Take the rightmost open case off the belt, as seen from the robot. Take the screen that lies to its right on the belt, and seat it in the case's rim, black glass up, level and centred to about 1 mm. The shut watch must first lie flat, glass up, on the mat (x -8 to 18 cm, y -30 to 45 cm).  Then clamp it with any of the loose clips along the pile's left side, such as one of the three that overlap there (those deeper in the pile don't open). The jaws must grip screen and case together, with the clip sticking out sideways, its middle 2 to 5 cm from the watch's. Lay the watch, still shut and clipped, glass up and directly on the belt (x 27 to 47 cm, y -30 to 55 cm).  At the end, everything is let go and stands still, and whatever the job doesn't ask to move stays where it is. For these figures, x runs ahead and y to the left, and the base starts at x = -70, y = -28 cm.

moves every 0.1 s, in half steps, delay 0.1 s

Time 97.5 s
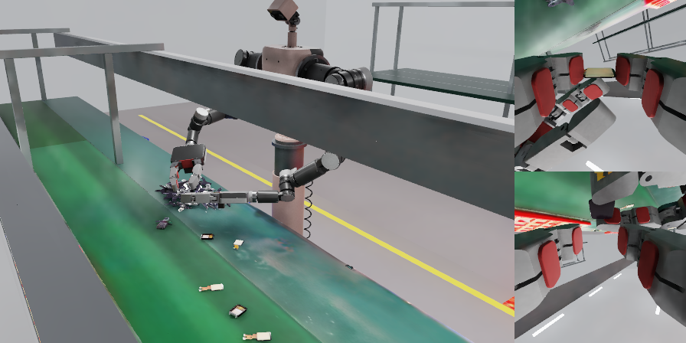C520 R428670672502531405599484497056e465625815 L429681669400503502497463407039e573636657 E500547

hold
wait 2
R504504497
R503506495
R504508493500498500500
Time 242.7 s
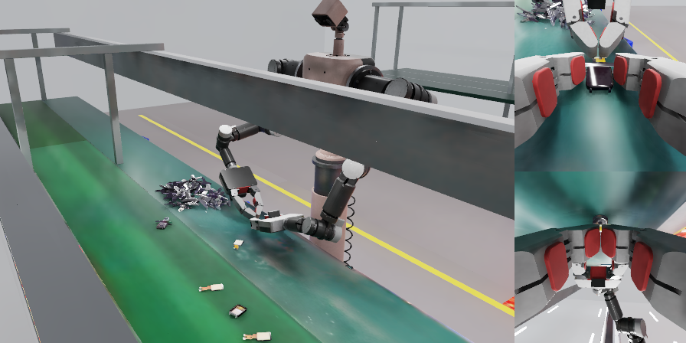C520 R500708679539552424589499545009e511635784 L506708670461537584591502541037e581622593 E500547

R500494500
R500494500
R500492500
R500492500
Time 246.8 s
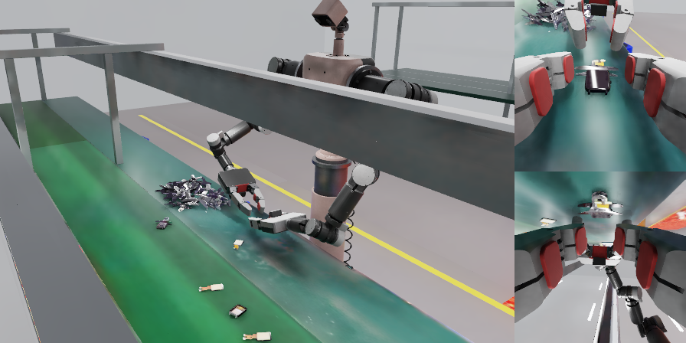C520 R500701680543532416590499545045e501630783 L507704668459534585590498544075e592627587 E500547

L514486469500494500500e567524476
L513484462499494502500e561516478
L515482463497492501500e565514475
L517480464496494500500e567510476
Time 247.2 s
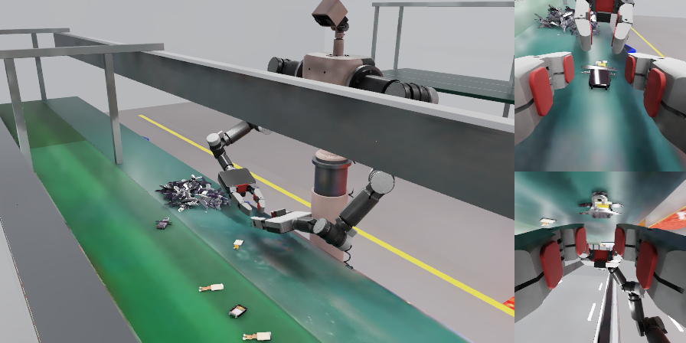C520 R500700680543532416590499545045e501630783 L510700661454534582587498549075e605630582 E500547

L518480465495496502500e558504480
L513480466495494502500e552502482
L514484473495496502500e544500485
L512488481e531500489
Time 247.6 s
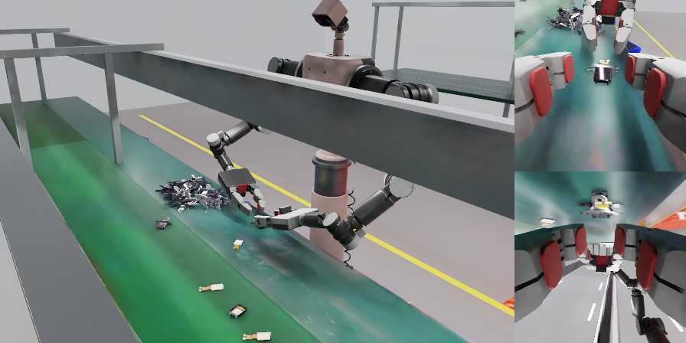C520 R500700680543532416589499545045e501630783 L513696654451536579585501552075e615631578 E500547

L507492490e519500494
L502498496e513500498
hold
hold
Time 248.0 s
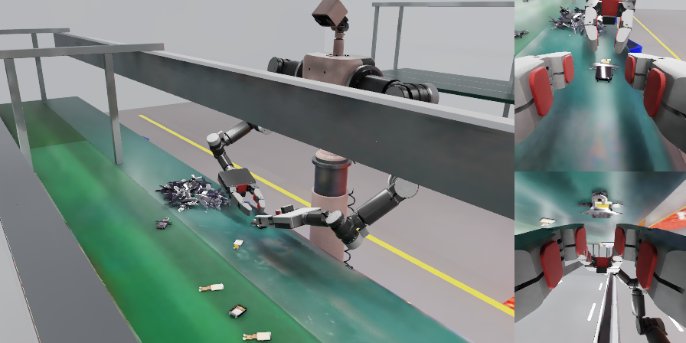C520 R500700680543532416589499545045e500630783 L513695653451537579585502552075e618631577 E500547

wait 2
R501506498
R502510496
R502508496500498500500e476486485
R502506496e473482483
R500506496
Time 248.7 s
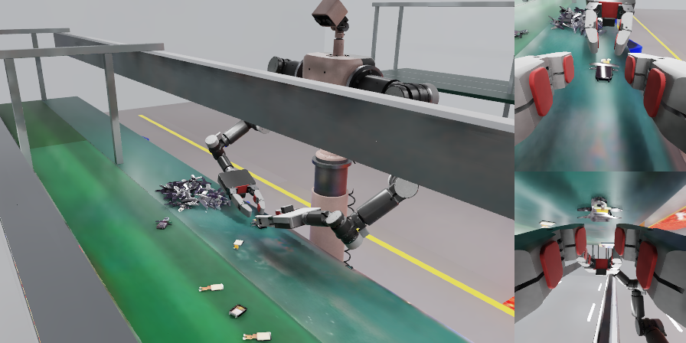C520 R500702680543533416589499545045e497628781 L513695653451537579585502552075e618631577 E500547

R501508498e476484485
R501506498e476482485
R501506498e478484486
R499504497
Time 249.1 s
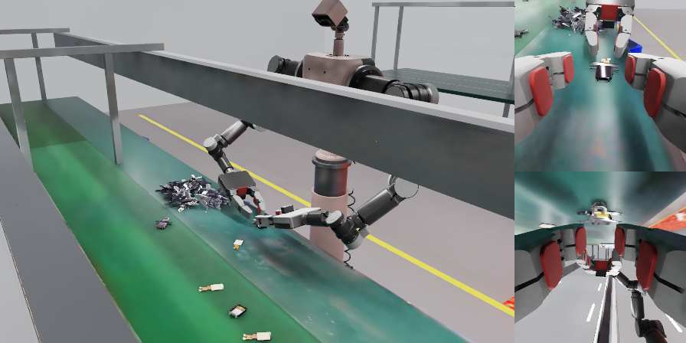C520 R501704679543533416589499545045e494626779 L514695652451537579585502552075e618631577 E500547

R499502497
R501502498
R501504498
R501504498
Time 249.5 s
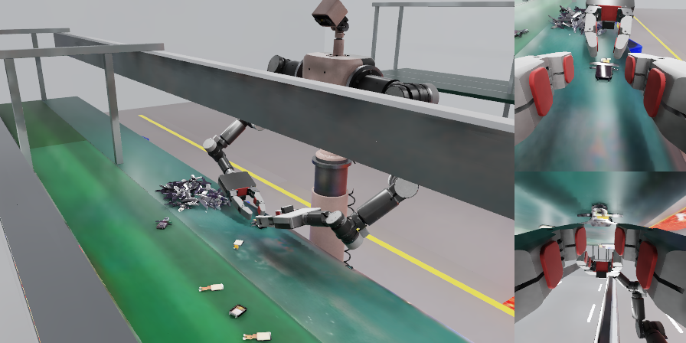C520 R501705679543533416589499545045e492624778 L514695652451537579585502552075e618631577 E500547

Re494508499 Le514512494
R500502500e494508499 Le514512494
R498508499 Le511508497
R501506498 Le511504497
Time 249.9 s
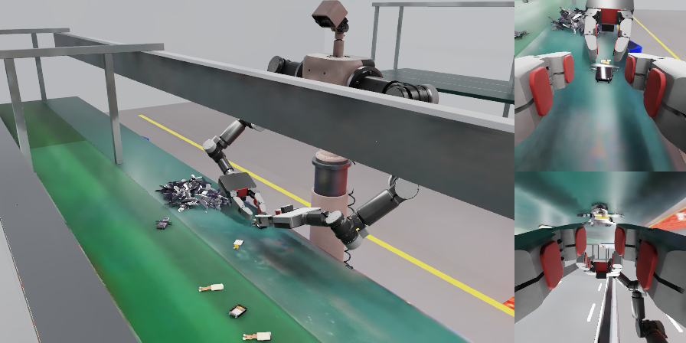C520 R501705678543533416589499545045e492625777 L513695653451537579585502552075e618632577 E500547

R501506498 Le511504497
R500506500 Le515514492
Le515514492
Le512510495
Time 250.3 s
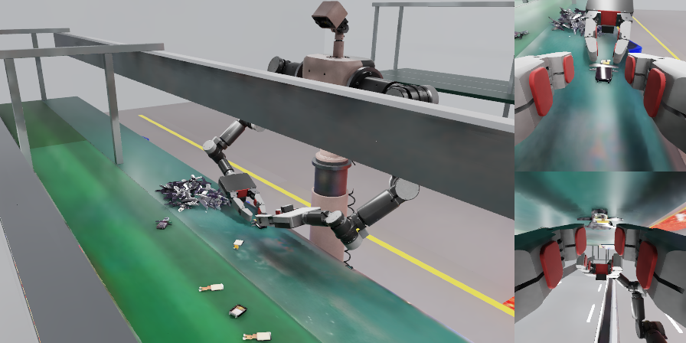C520 R501707679543533416589499545045e492626777 L513695653451536579585502552075e618632577 E500547

Le512506495
Le512506495
Le512506495
Le511506497
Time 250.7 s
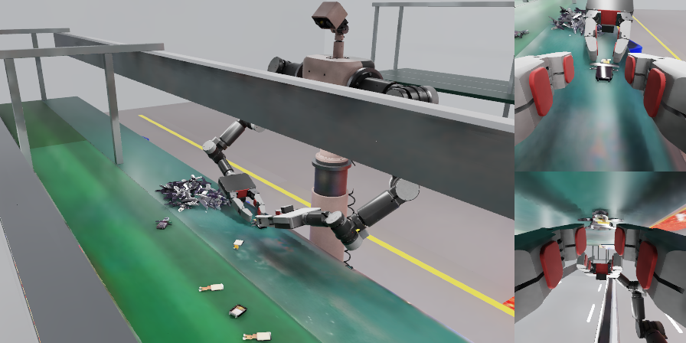C520 R501706678543533416589499545045e492626777 L513695652451537579585502552075e619633577 E500547

R500502500
R500504500
R500506500
R500506500
R500506500
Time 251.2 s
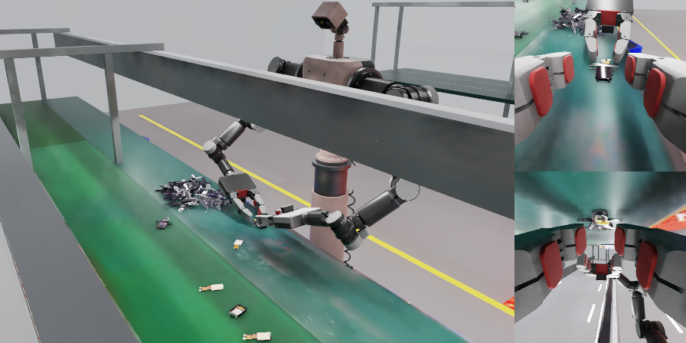C520 R501707678543533416589499545045e492626777 L514695652451537579585502552075e619633576 E500547

R501506498
R500508500
R500508500 Le512510495
R500508500 L501504498
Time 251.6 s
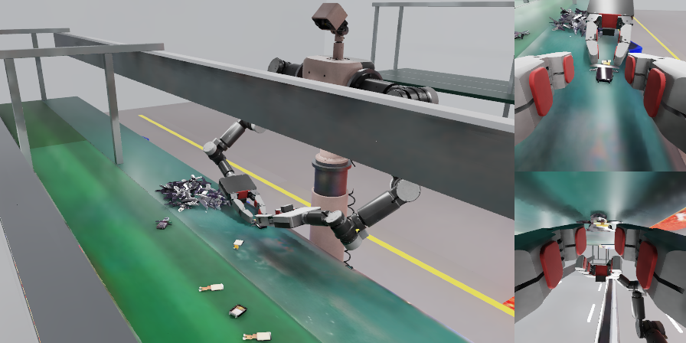C520 R502708678543532416589499545045e492627777 L513695652451536579585502552075e619634576 E500547

R500504500
R500506500 L500496500
R500506500
R500506500
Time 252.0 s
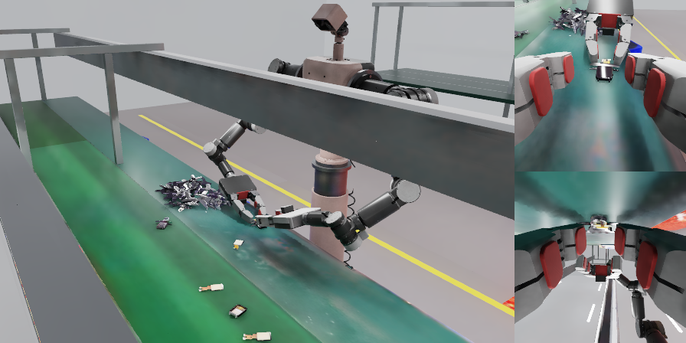C520 R502708678543533416589499545045e492628777 L513695652451537579585502552075e619634576 E500547

R499506502
R497506501 Le510508494
R497506501 Le510508494
R499508502
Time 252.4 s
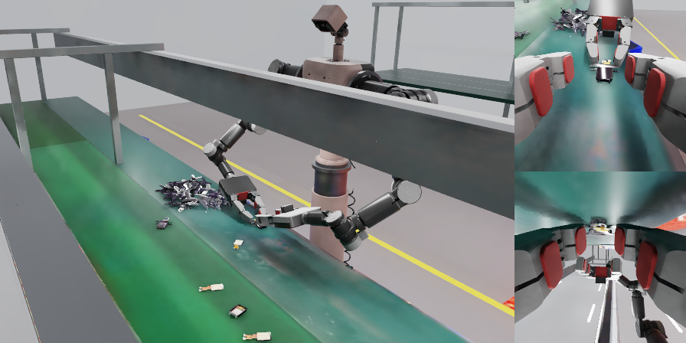C520 R501709678543532416589498545045e492629778 L513695652451536579585502552075e620635575 E500547

R500500500
R500500500 L500496500
L500496500
hold
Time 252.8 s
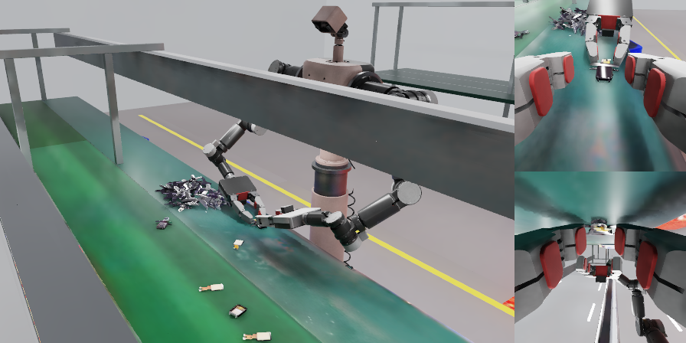C520 R501709678543532416589498545045e491629778 L513695652451537579585502552075e620636575 E500547

hold
R501502498500500500472
R502502496500500500472
R502500496
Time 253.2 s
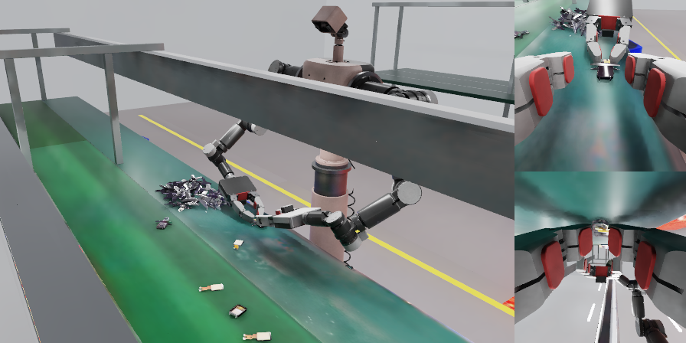C520 R501709678543532416589499545011e492629778 L513695652451537579585502552075e620636575 E500547

R503500495500500500508
R503500495
R503502495
R502502496
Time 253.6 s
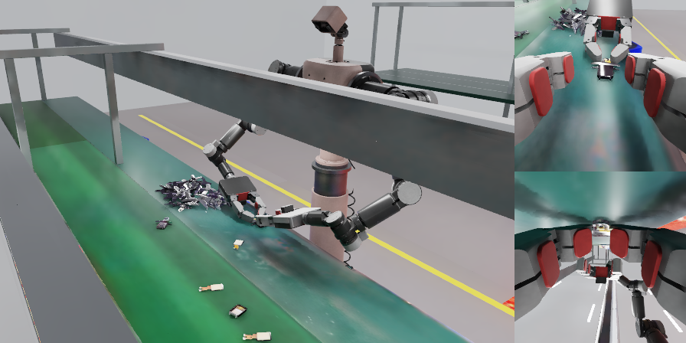C520 R501710678543532416589499545016e492629777 L513695652451537579585502552075e620635575 E500547

hold
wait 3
R500488500
R500476500
R502468501 L500496500
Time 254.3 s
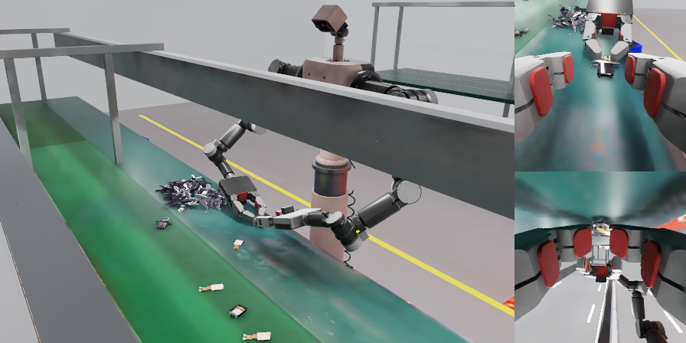C520 R502708678543533416589499545016e492627777 L514696652451537579585502552075e619634576 E500547

R502468501
R501480498
R499492497 L499508502
R500500500 L500512500
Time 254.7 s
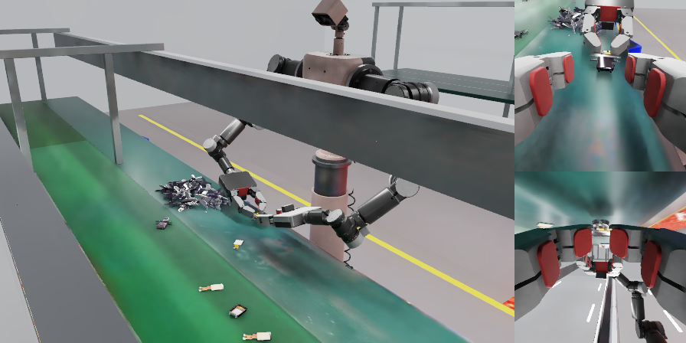C520 R502704678543533416589499545016e492623777 L514694652451537579585501552075e618630577 E500547

L502510501
L500508500
L500504500
hold
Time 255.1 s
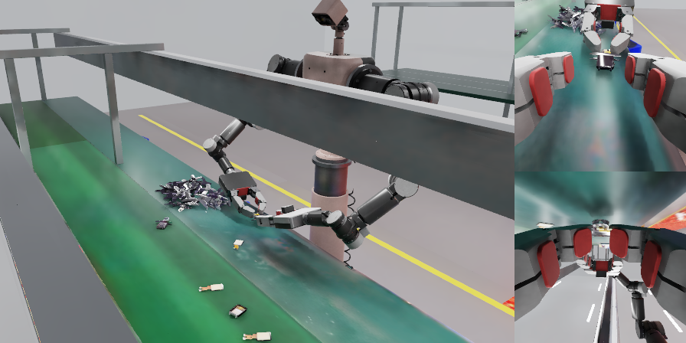C520 R502704678543533416589499545016e492623777 L514695653451537579585502552075e618630577 E500547

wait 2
R492494494
R483488489
R480486487
R481486485
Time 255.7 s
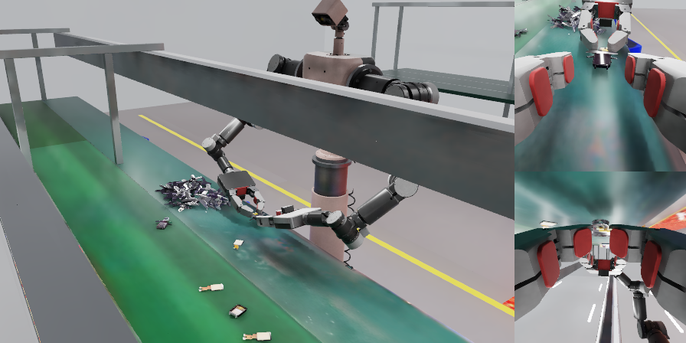C520 R499702676543533416589499545016e490622776 L514696653451537579585502552075e618631577 E500547

R481486485
R480486487
R483492489 L500504500
R481492488500502500500
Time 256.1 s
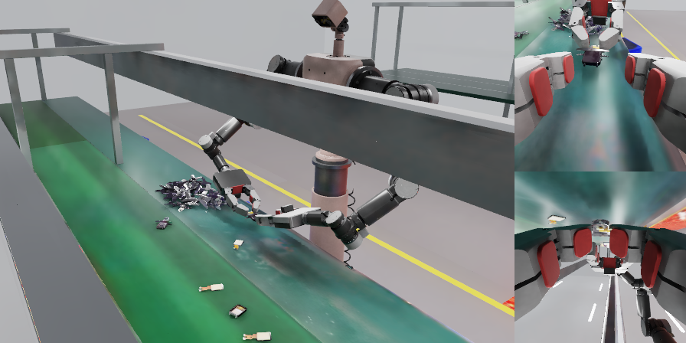C520 R495699673543533416589499545016e488621775 L514695652451537579585502552075e618632577 E500547

R478494486
R479492484500504500500
R479492484498504499500
R481494488498504499500
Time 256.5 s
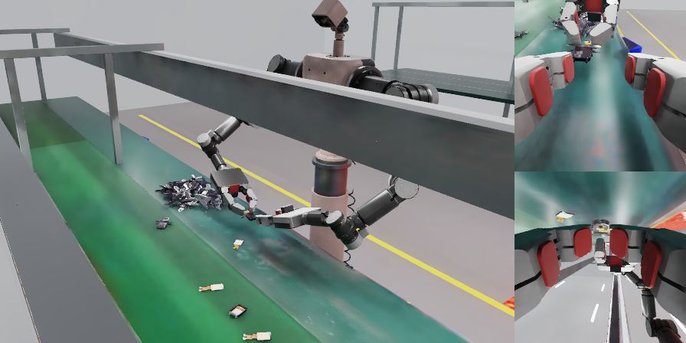C520 R491697670540533415591499542016e487620774 L513695653451537579585502552075e618632577 E500547

R481498488498506499500
R479500484500510500500
R479500484501512498500
R478500486500512500500
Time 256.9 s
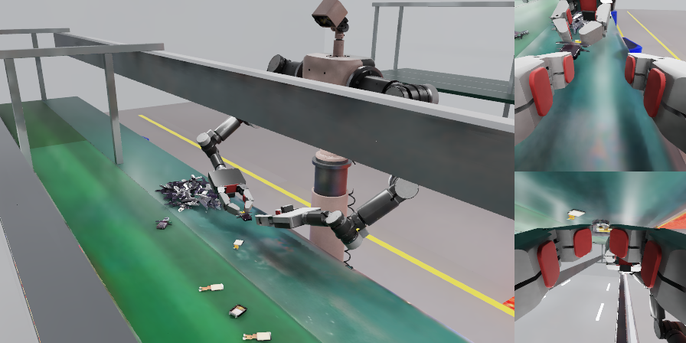C520 R486697667534533412593499536016e488620774 L514696652451537579585502552075e618631577 E500547

R481496485500510500500e512500502 L500496500e505492503
R481498485500512500500
R481498485500512500500 L500504500
R481496485500512500500e519504503 Le503492504
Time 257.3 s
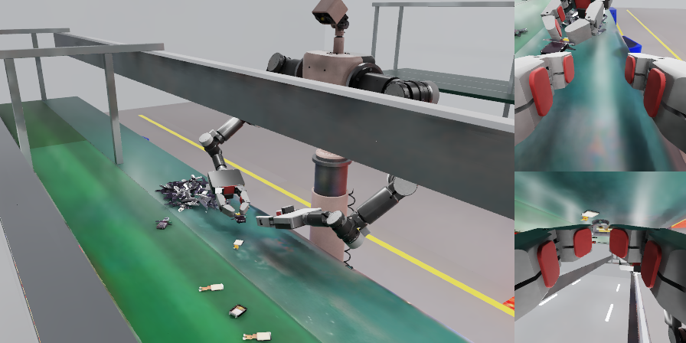C520 R481697664527533409596498528016e492621775 L514695652451537579585502552075e617629578 E500547

R479500484500512500500 L502504501
R482500486500512500500 L503506499
R482500486502512501500 L500506500
R481502488502512501500
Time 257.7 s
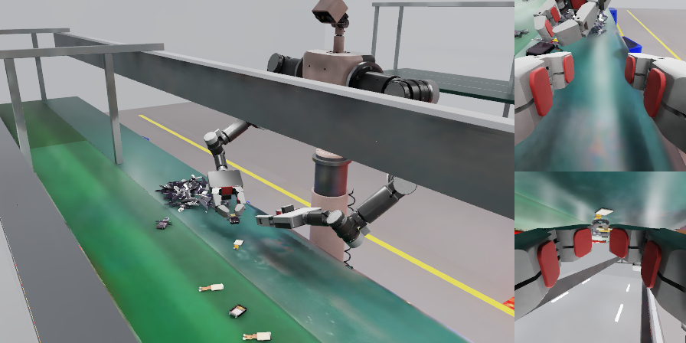C520 R476697661518533407598498518016e499626777 L514695652451537579585501552075e617628578 E500547

R481500485500512500500
R481500485498512499500
R482500486500512500500
R481500485500512500500
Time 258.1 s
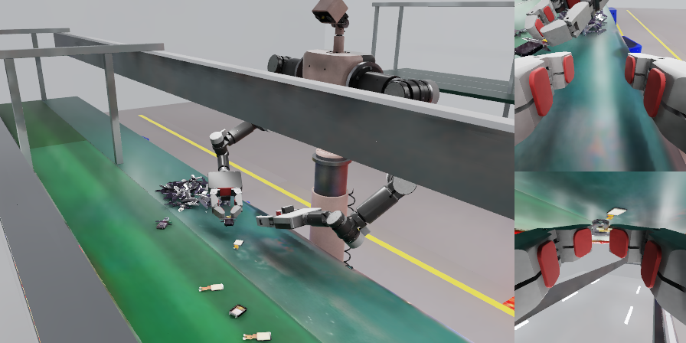C520 R471697658509533406600498509016e506629777 L514696653451537579585502552075e616628579 E500547

R481498484500512500500e521504491
R481500485500512500500
R481498484500512500500
R481500485500512500500
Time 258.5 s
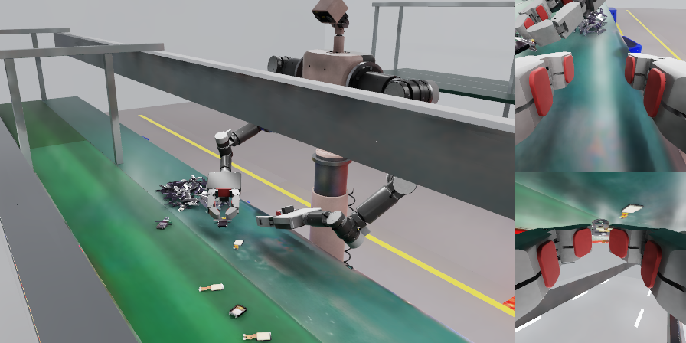C520 R466697654500533406600498499016e511631776 L514696653451537579585502552075e616629579 E500547

R481500485499510502500e514500487
R481500484500510500500
R479498484498512499500
R479498484498512499500
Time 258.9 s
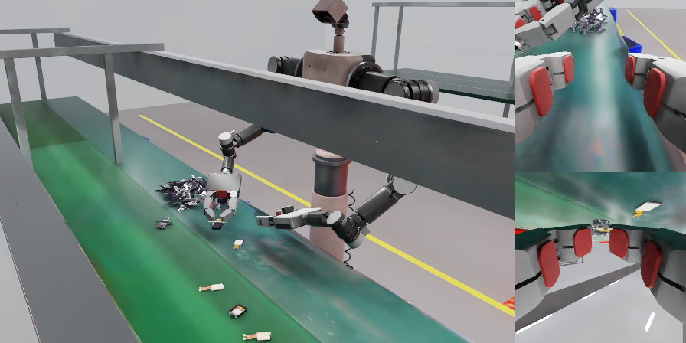C520 R462697651492532406600499491016e515632774 L514696653451537579585502552075e616629579 E500547

R481500485501512498500
R483500485500512500500
R481498484500512500500
R479500484500512500500
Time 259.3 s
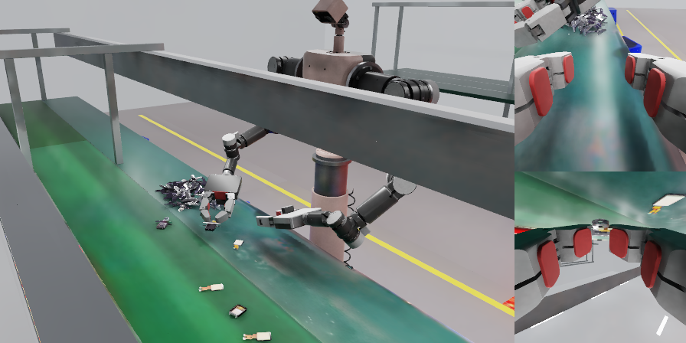C520 R457698648483533407598498481016e519633770 L514696653451537579585502552075e616629579 E500547

R479498484500512500500
R483498485500512500500
R481500484500512500500
R481500484498512499500e500494491
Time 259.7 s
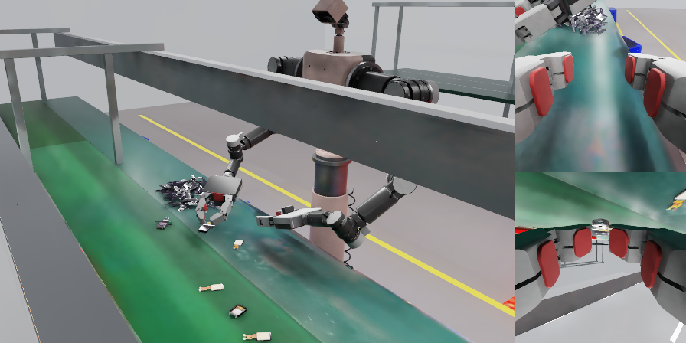C520 R452698645474533409596498472016e522632767 L514696653451537579585502552075e616629579 E500547

R480498483498512499500e497496492
R481502485500512500500
R482500486500510500500
R481498484500510500500
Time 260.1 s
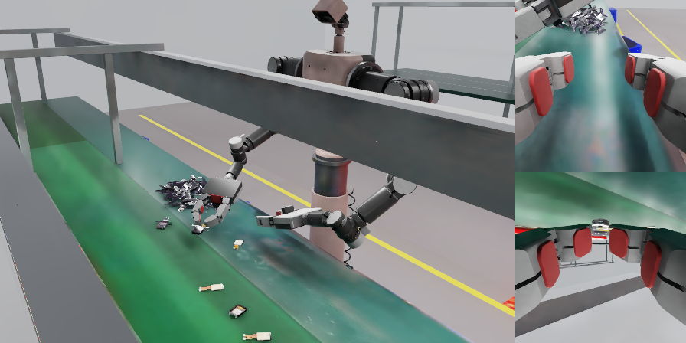C520 R448698642466532412593498463016e523631764 L514696653451537579585502552075e616629579 E500547

R480498483500512500500
R480498483500512500500
R479498484500512500500e483492493
R481500485498512499500e479492496
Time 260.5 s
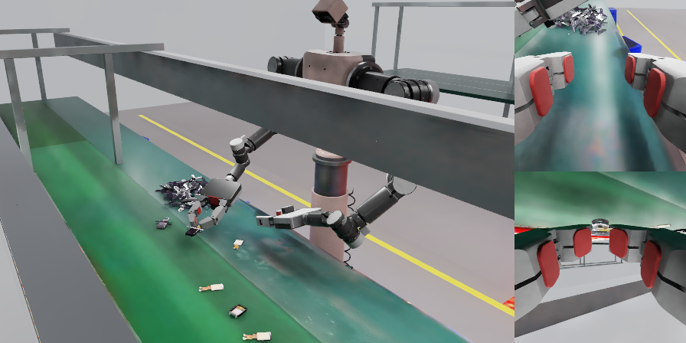C520 R443697638457532416589498454016e523630759 L514696653451537579585502552075e616629578 E500547

R484502483500508500500
R479504484500510500500
R477504484498510499500
R480508483498508499500e490514484 L503504499
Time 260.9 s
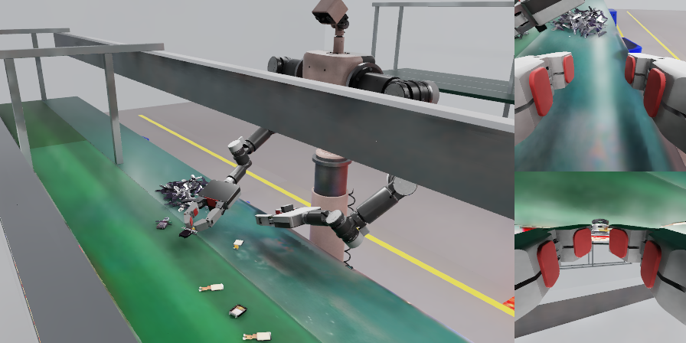C520 R438699636451533419585498448016e520630757 L513695653451536579585502552075e617630578 E500547

R488502489e495516497 Le516516490
R490512493
R485514490 L499492502
R485514490500502500500 L500494500
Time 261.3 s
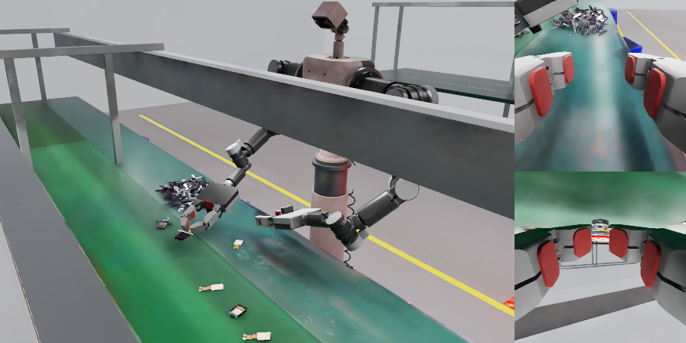C520 R435700633450532420584498446016e518632754 L513696652451537579585502552075e618634576 E500547

R487512491 L502492501
R492506494e490516502 L502490501e517512489
R494510495e489518503 L500494500
R491512495 L500490500
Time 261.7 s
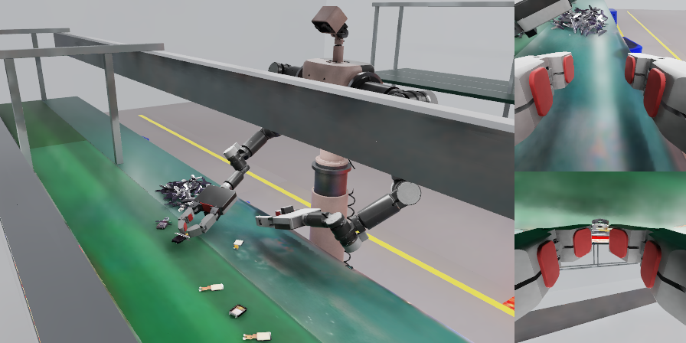C520 R434702631449532420584497445016e516634752 L513696652451537579585502552075e620637575 E500547

R491512495 L502492501
R491510495e492494485 L500494500
R490510497 L500492500
R494508495 L500494500
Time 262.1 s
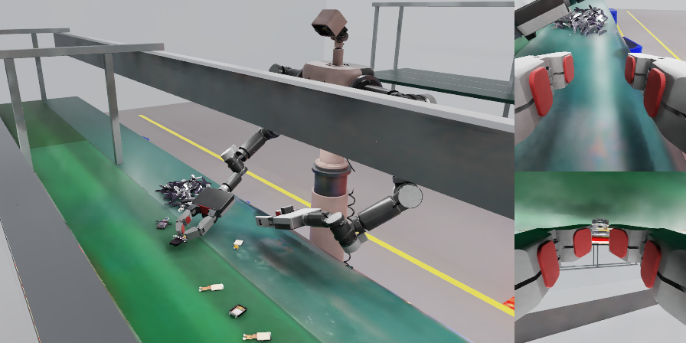C520 R431705631449533421584498445016e514635751 L513696652451537579585502552075e621639574 E500547

R496506495e497512501 L499494502
R496508498
R496506498 L500492500
R498510499 L500496500
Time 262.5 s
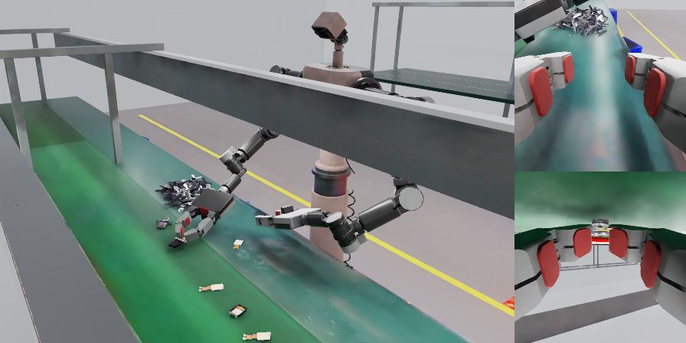C520 R431705630449533420584497445016e513635750 L513695652451537579585502552075e621640573 E500547

R498506499 L500496500
R498508499
R498506499 L500496500
R498506499
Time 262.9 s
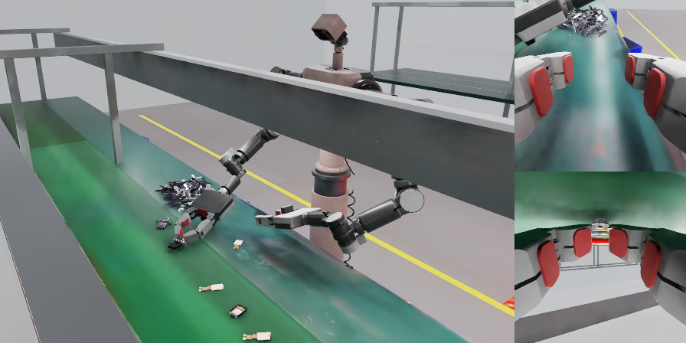C520 R430707630449533421584497445016e512636749 L513695652451537579585502552075e622641572 E500547

R498504499 L500496500
R498504499
R500506500
R500506500
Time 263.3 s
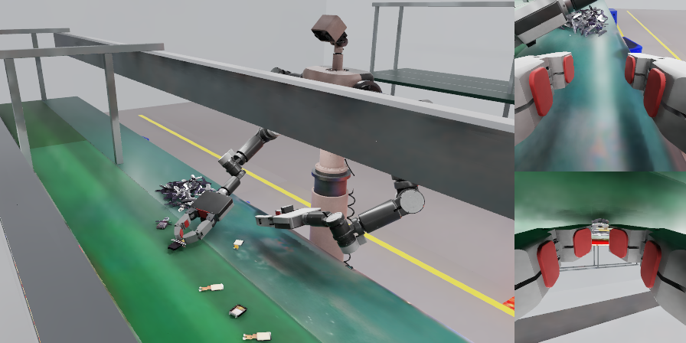C520 R430708630449533421584498445016e512637749 L513695652451537579585502552075e622642572 E500547

R500506500
R500506500
R500504500e488498501
R498506499
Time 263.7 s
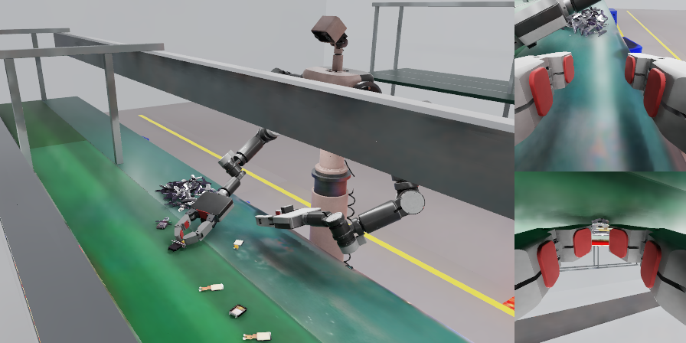C520 R431708629449533420584497445016e511637749 L513695652451537579585502552075e622642571 E500547

R498508499
R500504500e496498495
hold
hold
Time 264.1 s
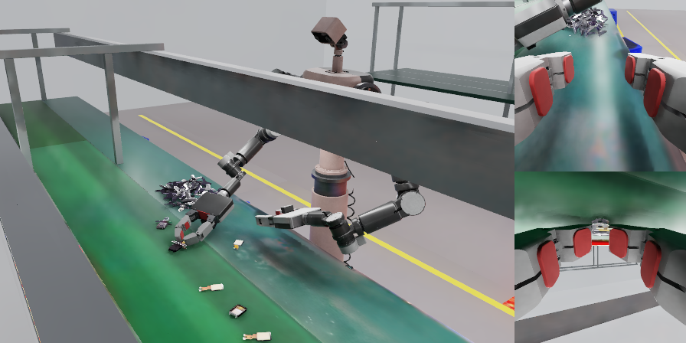C520 R431709629449532420584497445016e511638749 L514695652451537579585502552075e622643571 E500547

hold
R500498500500500500531
R502496501500500500531
R501498503502500501508
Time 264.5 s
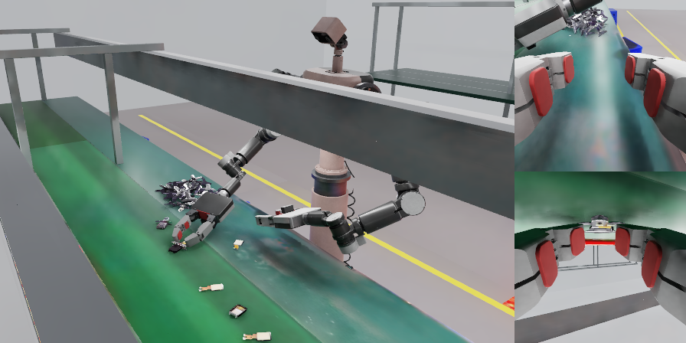C520 R431708629449532420584497446047e511638749 L514695652451537579585502552075e622643571 E500547

R499498502
hold
hold
hold
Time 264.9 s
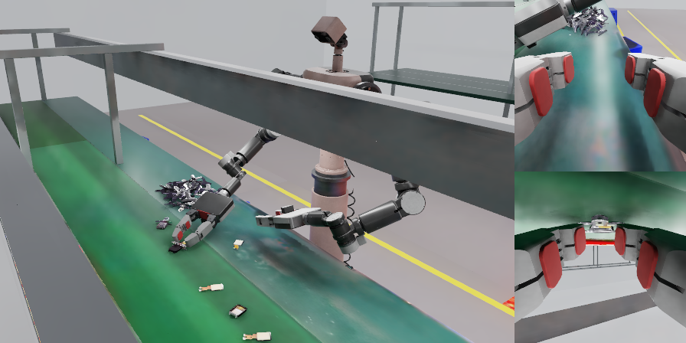C520 R431708629449532420584498446046e511638749 L514695652451537579585502552075e622642571 E500547

hold
hold
hold
R502492501
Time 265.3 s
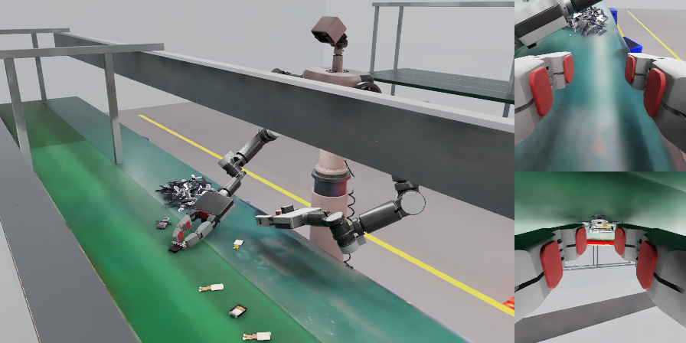C520 R431708629449532420584498446045e511637749 L514695652451537579585502552075e622642571 E500547

R502486501
R506472510
R512462520
R526458536
